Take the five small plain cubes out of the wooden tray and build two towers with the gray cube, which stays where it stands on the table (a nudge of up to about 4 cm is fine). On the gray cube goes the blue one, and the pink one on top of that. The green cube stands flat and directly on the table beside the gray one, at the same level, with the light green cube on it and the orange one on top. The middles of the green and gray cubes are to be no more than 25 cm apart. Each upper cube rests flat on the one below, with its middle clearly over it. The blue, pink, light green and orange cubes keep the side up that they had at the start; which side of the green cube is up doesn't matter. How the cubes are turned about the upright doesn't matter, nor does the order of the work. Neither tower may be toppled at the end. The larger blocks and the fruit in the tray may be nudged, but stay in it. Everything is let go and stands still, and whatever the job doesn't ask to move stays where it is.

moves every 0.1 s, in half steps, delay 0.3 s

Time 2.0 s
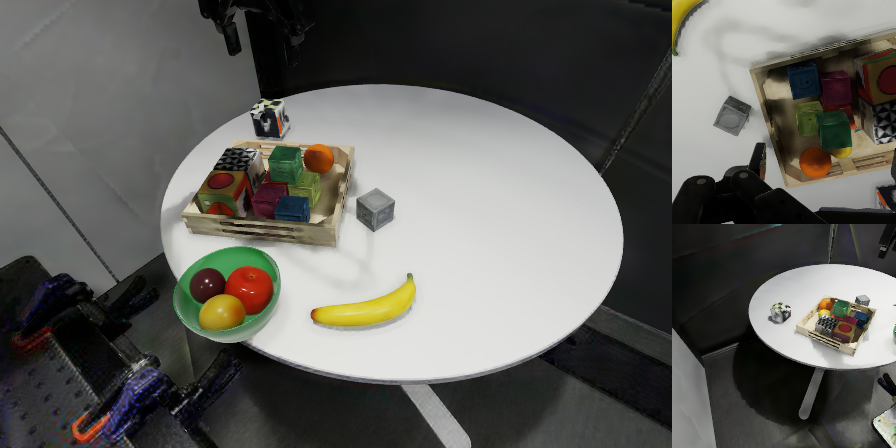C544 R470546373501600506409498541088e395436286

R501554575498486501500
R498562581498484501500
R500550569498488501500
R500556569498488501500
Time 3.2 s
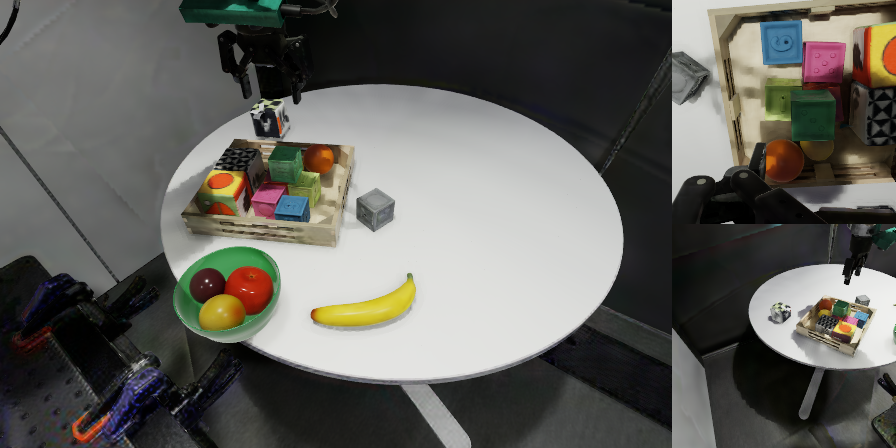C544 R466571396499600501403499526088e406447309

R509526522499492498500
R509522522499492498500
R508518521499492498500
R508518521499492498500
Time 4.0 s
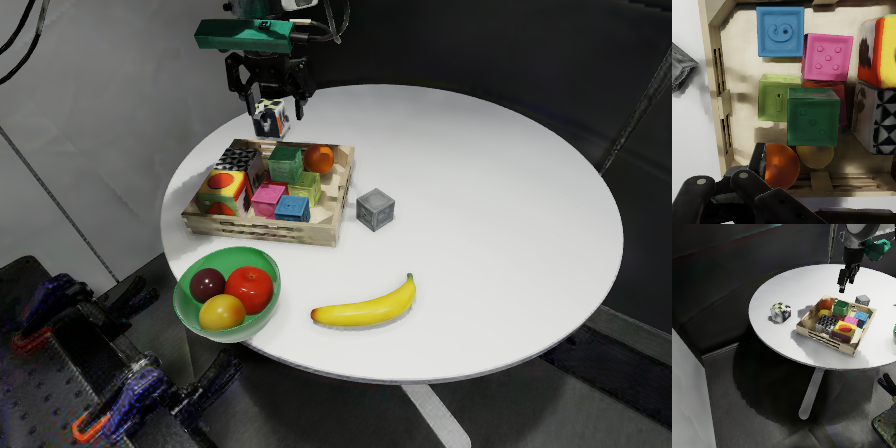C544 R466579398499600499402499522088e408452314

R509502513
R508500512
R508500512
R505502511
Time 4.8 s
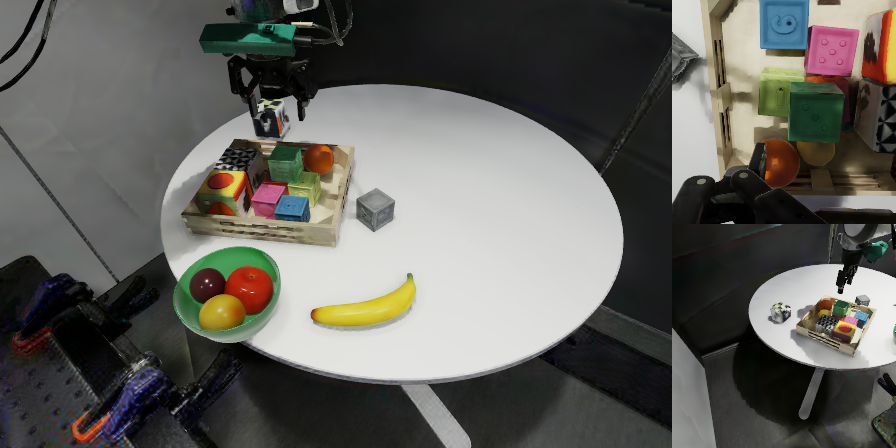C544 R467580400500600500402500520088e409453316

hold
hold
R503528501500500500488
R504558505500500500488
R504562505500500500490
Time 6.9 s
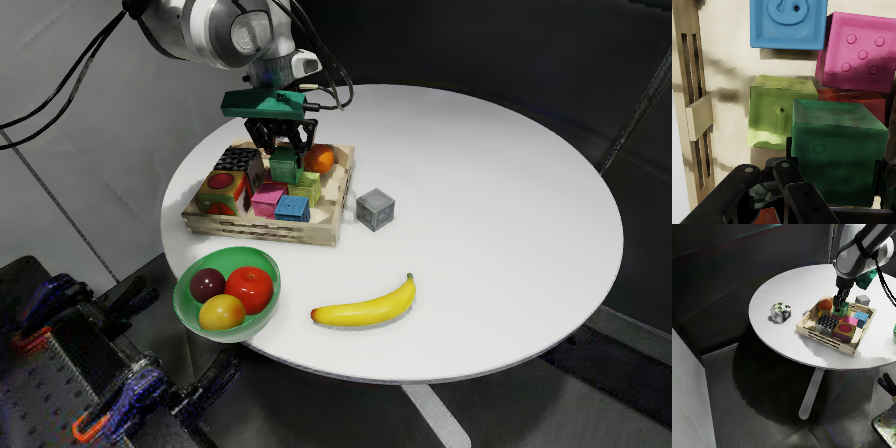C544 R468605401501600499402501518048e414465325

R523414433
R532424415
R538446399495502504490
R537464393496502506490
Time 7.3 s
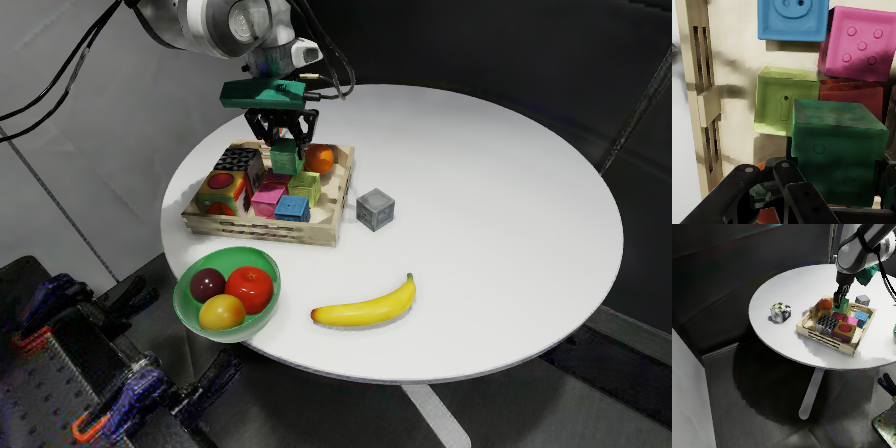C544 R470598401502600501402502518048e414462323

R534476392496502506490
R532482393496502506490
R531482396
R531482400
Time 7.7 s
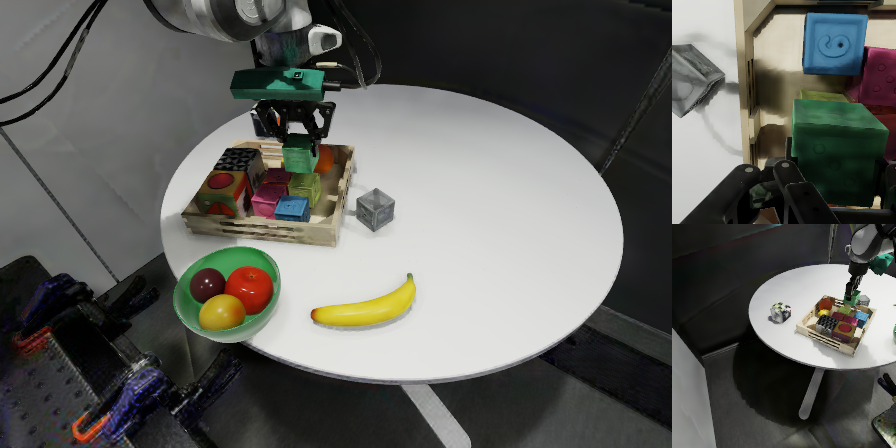C544 R479593389502600500402502519048e415457317

R532482402
R533482404
R534482405
R535486407
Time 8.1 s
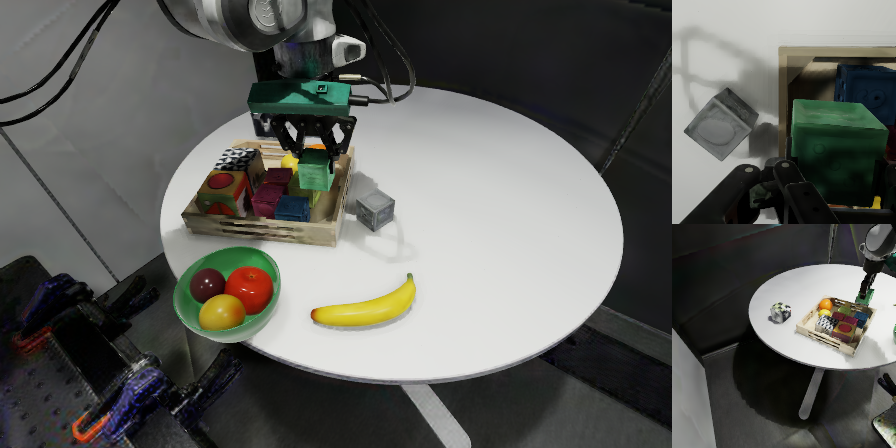C544 R487593375501600498402502518048e418455312

R536490409
R535494412
R529514419505502502490
R525530428505502502490
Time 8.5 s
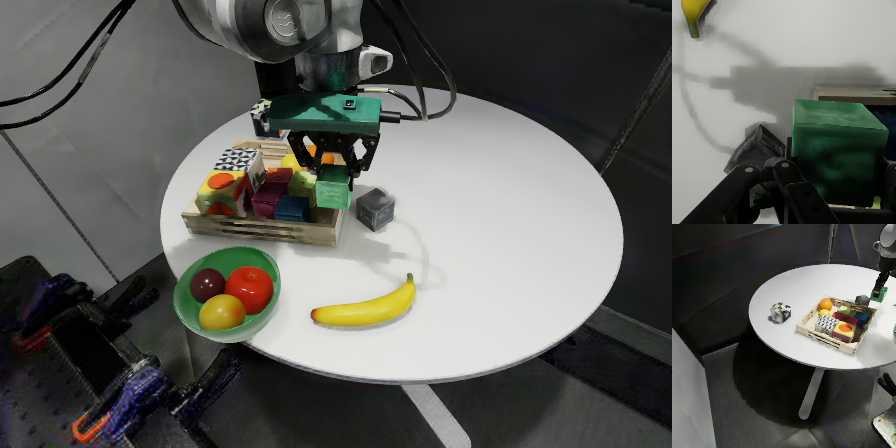C544 R495593362501600497402502518048e421454308

R518544438505504502490
R510540457505504502490
R505544473505504502490
R498544487505504502490
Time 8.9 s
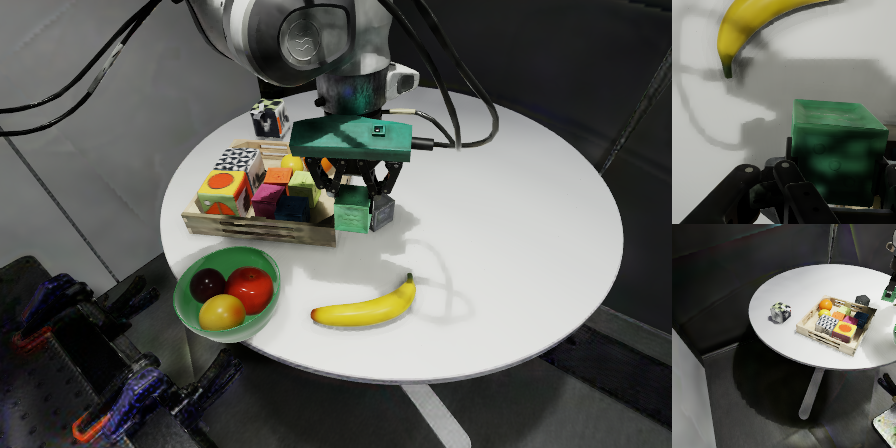C544 R502597350501600497402502518048e425455305

R497542495504504503490
R496538497504504503490
R499532498505504502490
R500524500505504502490
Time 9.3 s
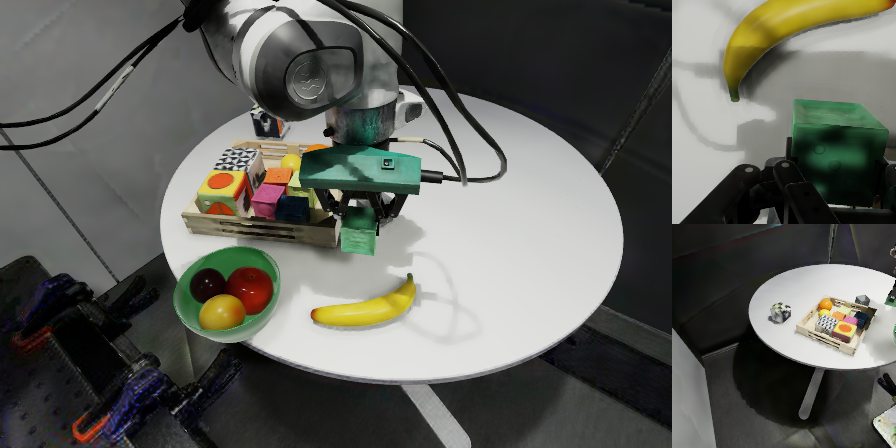C544 R502603347501600497402502517048e428458306

R501520502505504502490
R503518501506504504490
R503518501506504504490
R503518501506504504490
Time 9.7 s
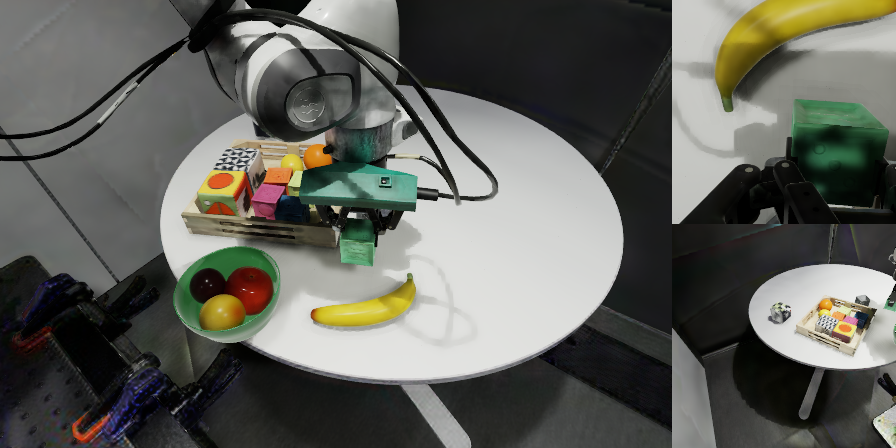C544 R502607347502600497402502517048e430460307

R501514502505504502490
R500508504505504502490
R500504504505504502490
R500500504505504502490
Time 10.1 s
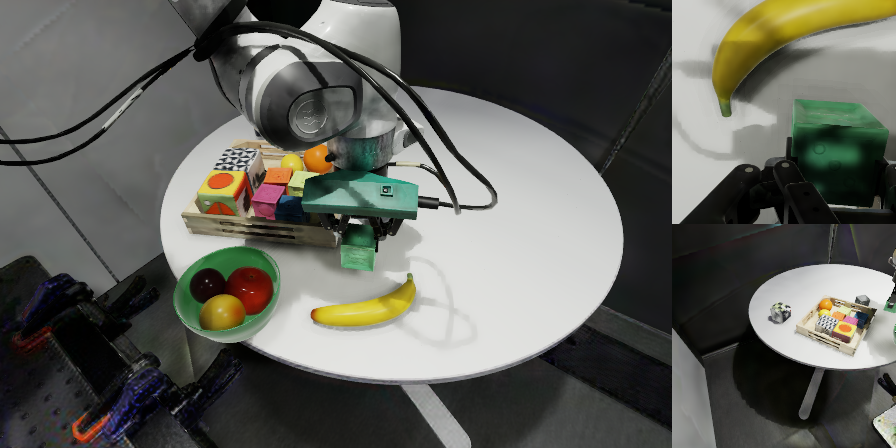C544 R503610346501600497401502517048e431461307

R500498504505506502490
R499498503505506502490
hold
hold
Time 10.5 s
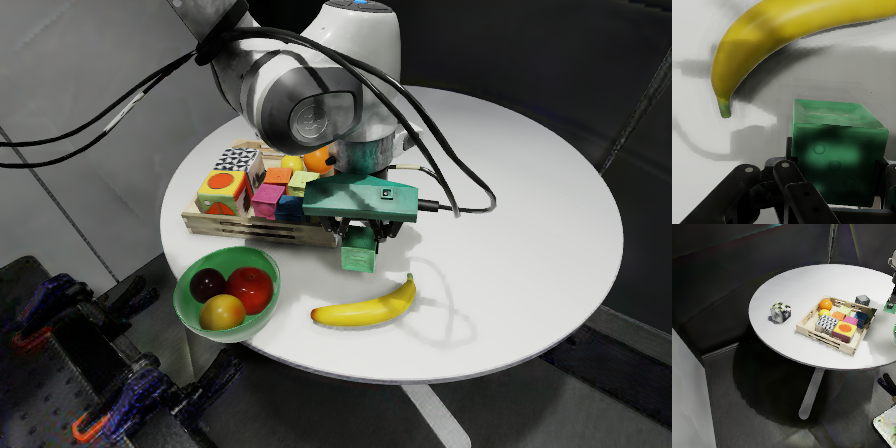C544 R503610346501600498402502517048e431462308

hold
hold
hold
hold
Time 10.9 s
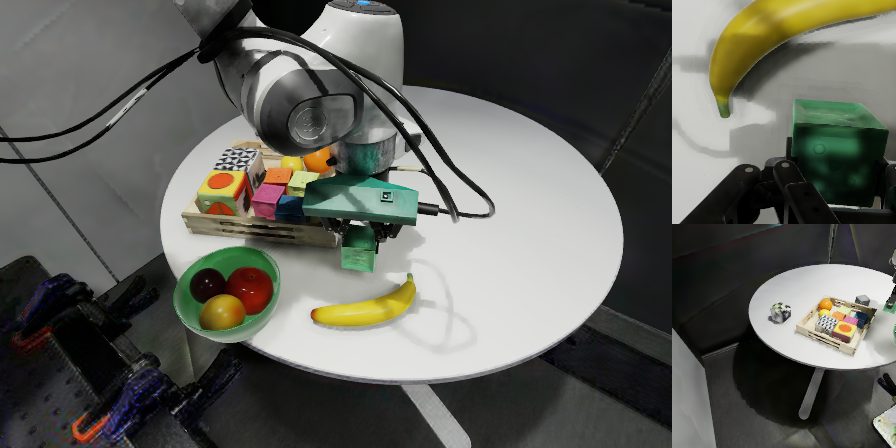C544 R503610347500600500402501519048e431462307

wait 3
R504518503
R510538506
R510550506
R510556506
R512550505
R512540505
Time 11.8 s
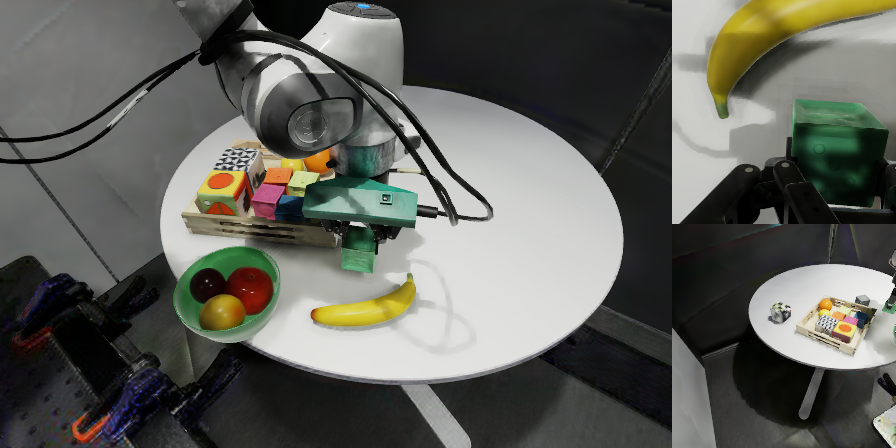C544 R503612347500600500402500520048e432463308

R509524505500498500523
R506514504500498500523
R503506501500500500523
R502502499500500500516
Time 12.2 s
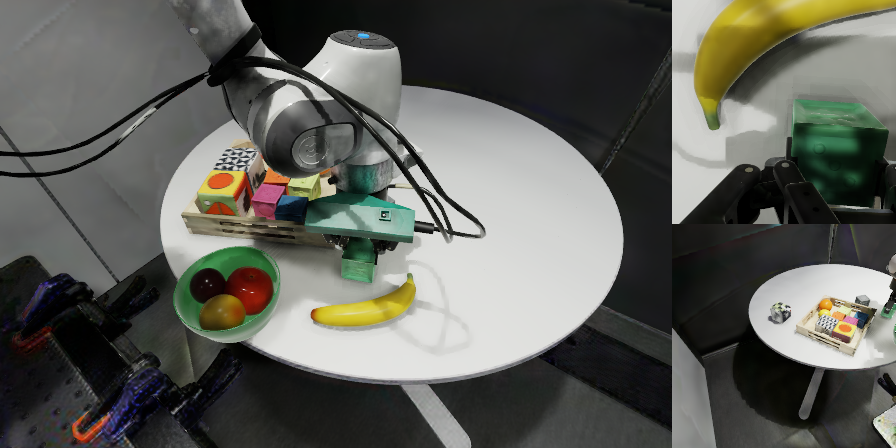C544 R503619347500600499402500519051e435467309

R499462498500500500507
R496424497
R491380500500500500508
R478350500499498503508
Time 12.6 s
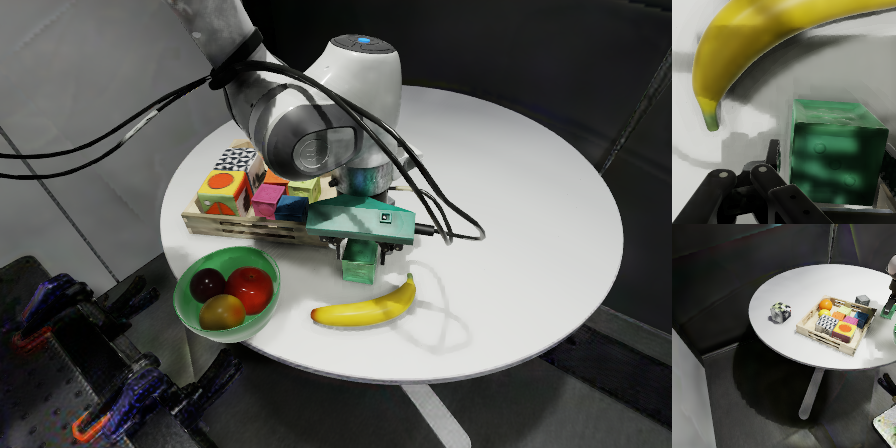C544 R503618347500600499402501519071e434466309

R445346511495498504506
R418356524494498505500
R400400533493498504500
R394440534490500503500
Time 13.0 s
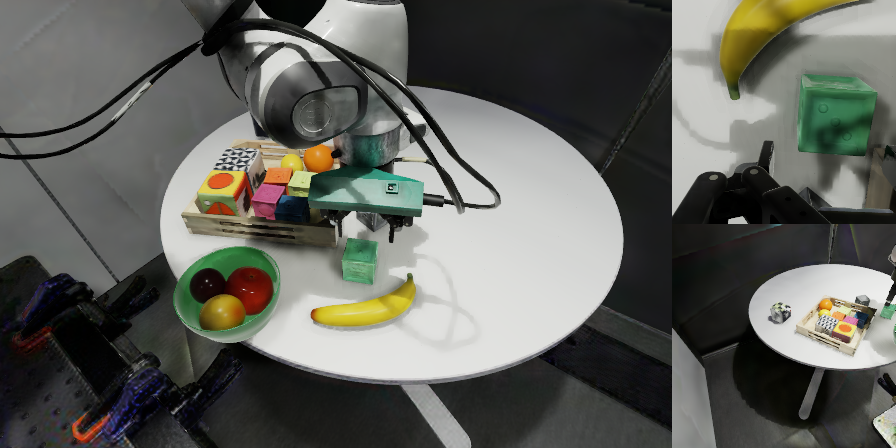C544 R505602351502600503402501519079e429459306

R395470531490500503500
R426488512490502503500
R431496514489502501500
R434498519491502500500
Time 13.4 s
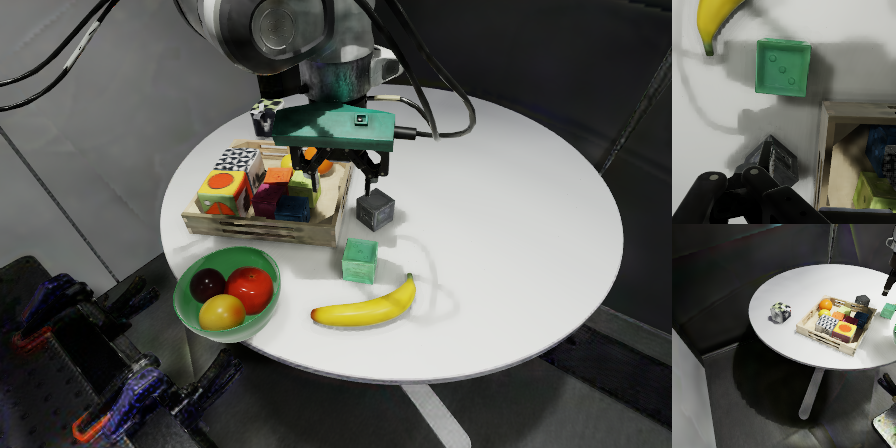C544 R490590361500600504401500516079e419450304

R430498525493502499500
R438496524493502499500
R449502518494502496500
R459506511494504496500
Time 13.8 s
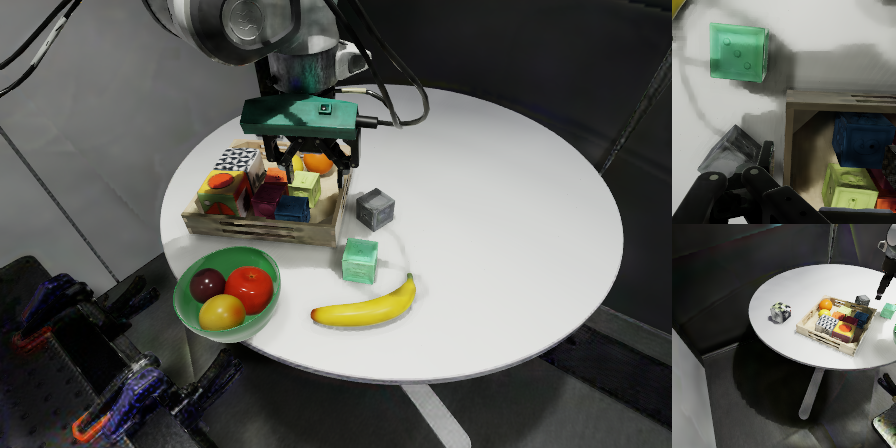C544 R482590365499600502401499515079e415449305

R466510508494504496500
R471512505494504496500
R478512504496502495500
R482514504496502495500
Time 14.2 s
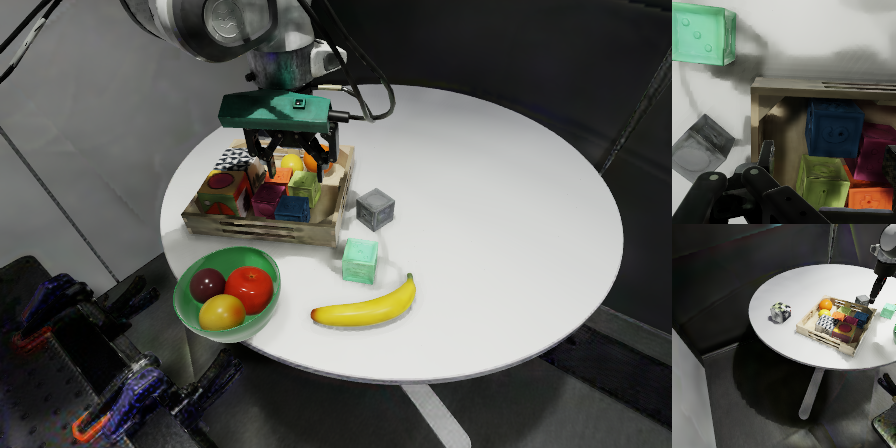C544 R475592370498600502401498515079e413449306

R486514503496502495500
R486516503496504495500
R487518504496504495500
R487518504496502495500
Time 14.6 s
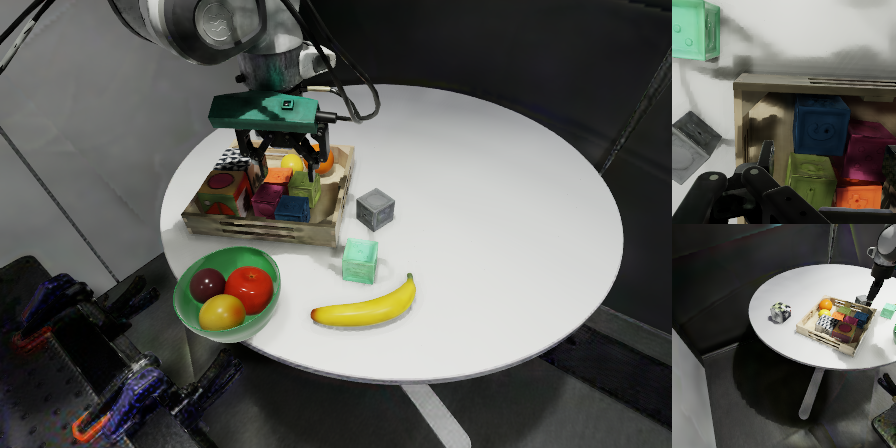C544 R472593371498600502401498515079e413449307

R492514502494502496500
R495510498494502496500
R498508496496504495500
R500506496496504495500
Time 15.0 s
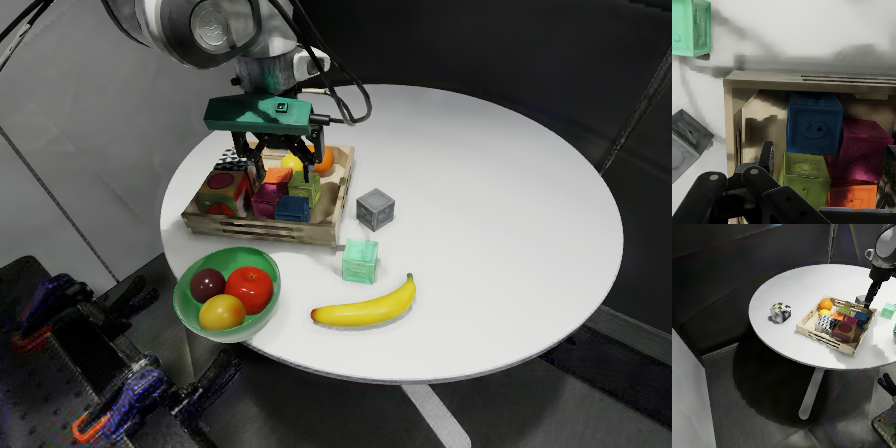C544 R470594372498600502401498515079e412449308

R500508496496504495500
R500508496494502496500
R500506496496502497500
R501504497
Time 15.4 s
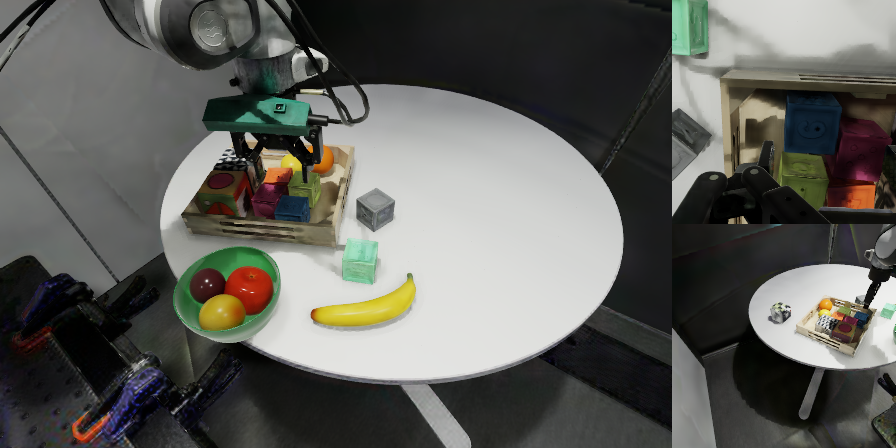C544 R470594372499600501401499515079e412450308

R503502496
R503500496
R503500496
hold
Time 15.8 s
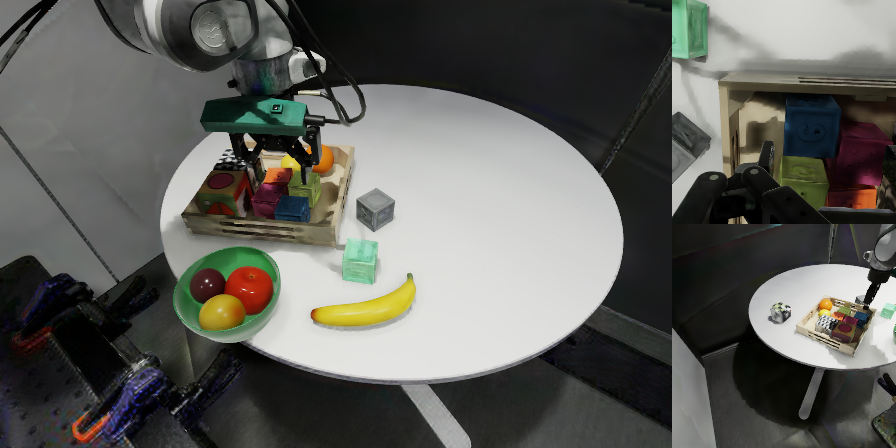C544 R469595372500600500401500516079e412450309

hold
hold
hold
R506528504
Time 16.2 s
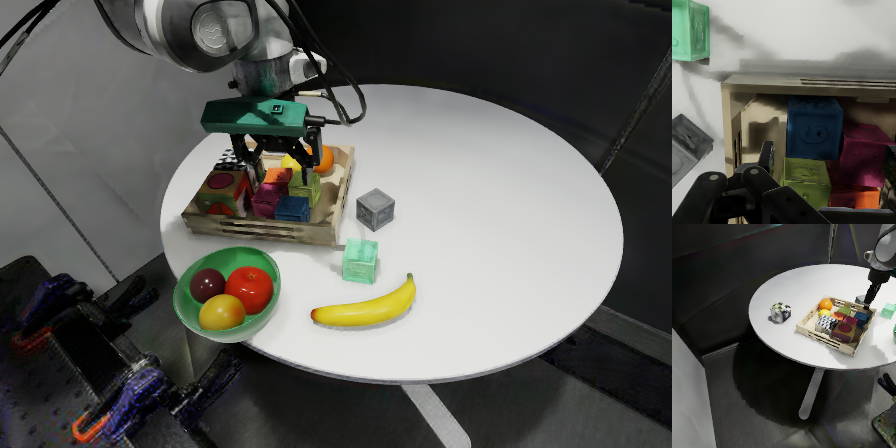C544 R470595372500600500401500516079e413450309

R510558506500502500500
R512558505
R510576506
R512584510
R511566513
R510568515
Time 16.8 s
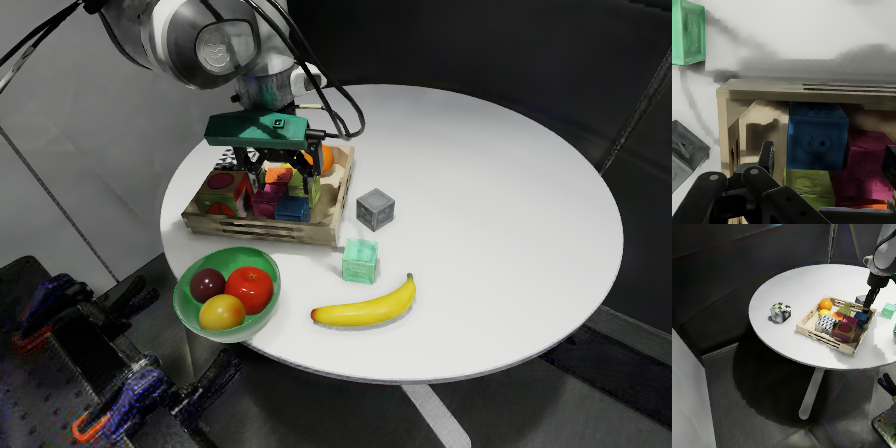C544 R470602371501600499401501516079e415453312

R510568515
R508558516
R505548515
R504530513502502504460
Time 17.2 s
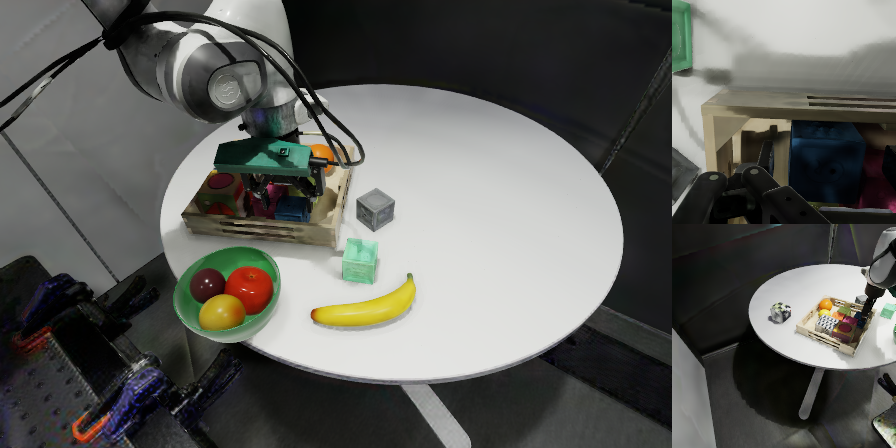C544 R471612371501600499401501516079e418459317

R502514513502502504460
R499502512504502503460
R498498510504502503460
R497496508504502503460
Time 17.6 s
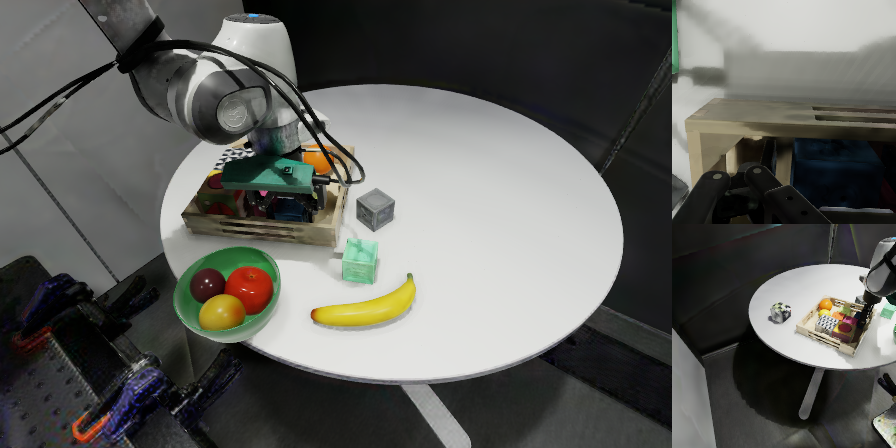C544 R471618371501600498401501516067e421463320

R495494507504502503460
R492462502504502503460
R488430499504502503460
R490390498
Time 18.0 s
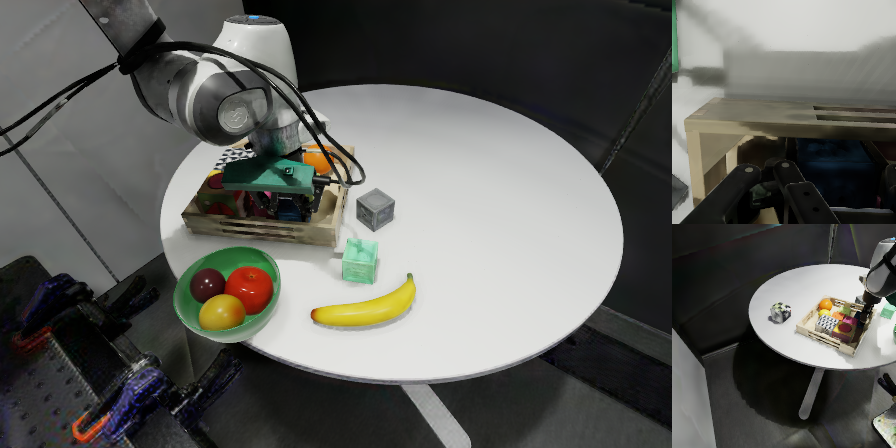C544 R471618371501600498401502516048e420462319

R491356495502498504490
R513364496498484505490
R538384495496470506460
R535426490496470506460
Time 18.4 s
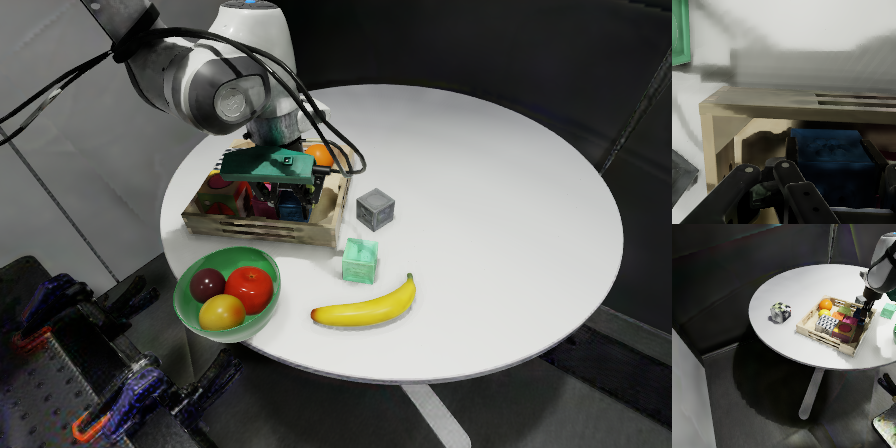C544 R472609373503600501401503516050e418459316

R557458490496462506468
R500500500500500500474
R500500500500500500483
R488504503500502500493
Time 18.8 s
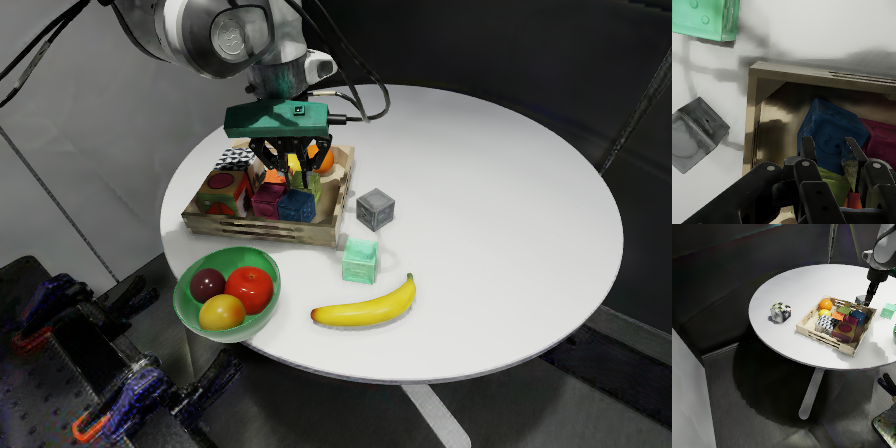C544 R478595373503600501400503504017e415452310

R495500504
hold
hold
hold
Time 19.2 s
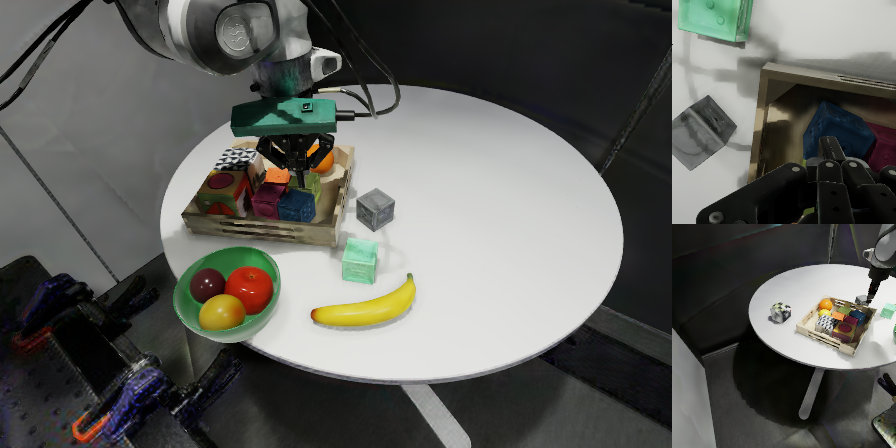C544 R478595373504600501400504504000e415452310

R500498504501484502540
R501498506501468502540
R502498508499452503540
R504498509500444504540
R509498509500442504540
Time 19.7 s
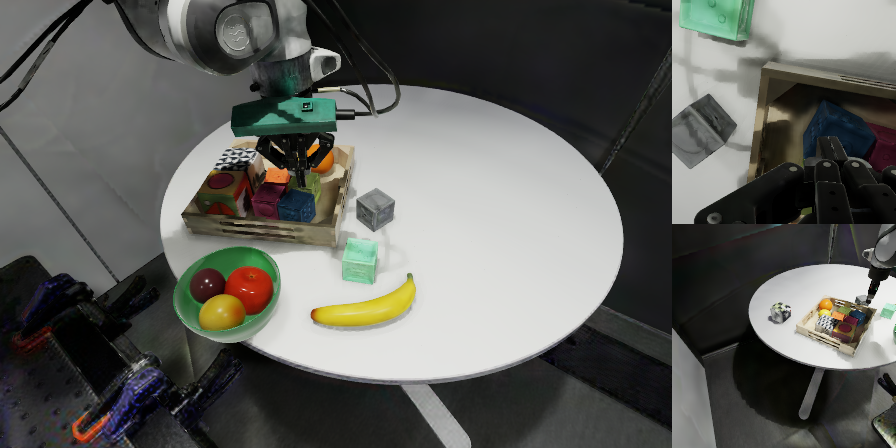C544 R478595373504600500400504499012e416452310

R510498511500440504538
R510500511500440504530
R508500512498440505521
R508502512498440505512
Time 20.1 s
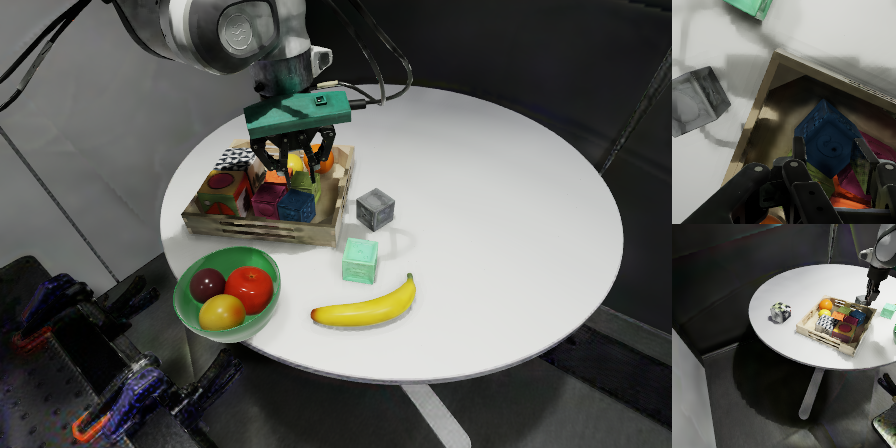C544 R478595374504600501404504473048e417452309

R508502512496440506500
R507500510496440506500
R507500510496440506500
R507500510496438506500
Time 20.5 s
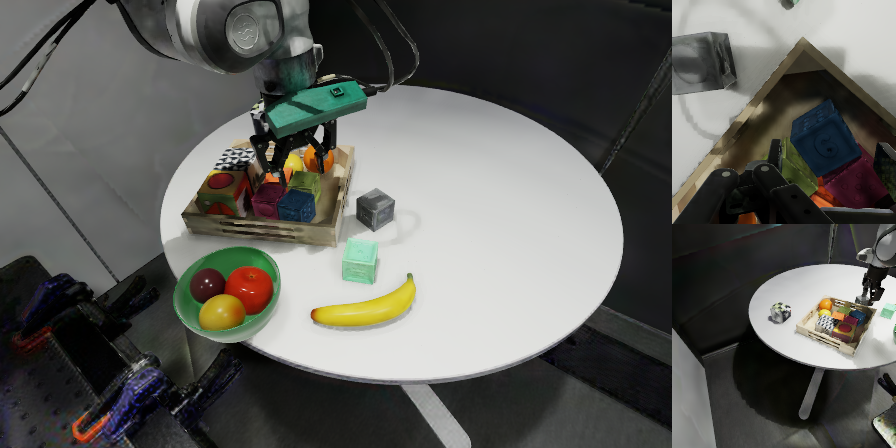C544 R478595375504600502416504447069e419453308

R506498508495438507500
R506498508495440507500
R506498508495440507500
R506498508496456506500
